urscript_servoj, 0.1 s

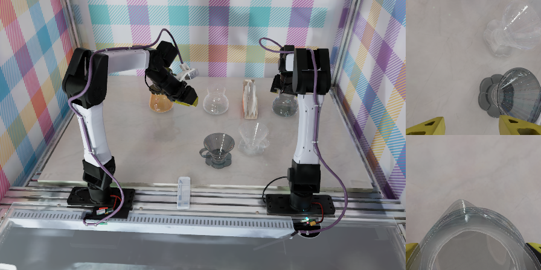R joints 1 119 90 -28 10 16, 521 -332 82, 53 -18 -83, -32 -95 0, 72. L joints -28 93 75 -45 33 6, 296 44 172, 7 -65 -75, -69 -58 44, 41. Camera -695 -44 843, 77 4 -63, 5 -100 0
servoj([0.0098, 2.0741, 1.5650, -0.4844, 0.1787, 0.2862]) # right
rq_move(58) # right
servoj([-0.4973, 1.6263, 1.3147, -0.7915, 0.5714, 0.1129]) # left
rq_move(144) # left

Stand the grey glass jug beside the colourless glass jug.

servoj([0.0085, 2.0865, 1.5781, -0.4725, 0.1916, 0.2942]) # right
rq_move(132) # right
servoj([-0.5447, 1.7026, 1.3397, -0.8138, 0.6518, 0.2956]) # left
rq_move(141) # left
